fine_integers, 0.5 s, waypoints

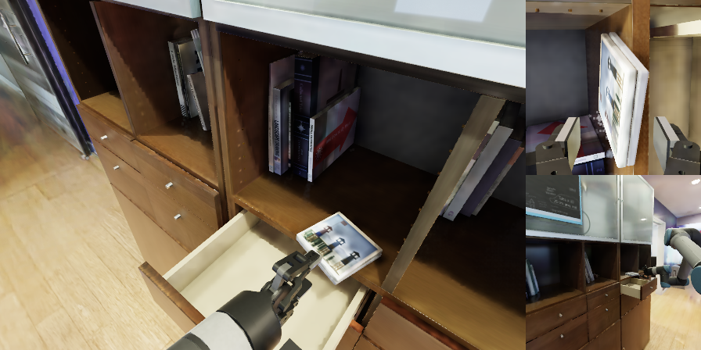R 685 -410 36, 97 -5 -25, -25 1 -97, 50. Camera 458 -510 430, 59 49 -64, 64 -77 0
68505,-41011,3627,-13655,14402,-11100,4975

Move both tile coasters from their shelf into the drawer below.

73276,-41245,1398,-13244,13926,-11454,4958
